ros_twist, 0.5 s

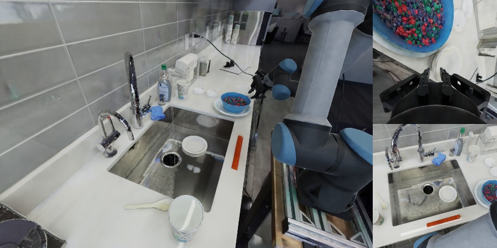R 296 -573 234, 41 -41 -81, 57 -58 58, 30. Camera 317 475 698, 30 -74 -60, -91 -40 4

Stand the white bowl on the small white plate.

twist: {linear: {x: 0.006, y: -0.007, z: -0.012}, angular: {x: 0.00, y: 0.00, z: 0.00}}
gripper: {position: 0.030}
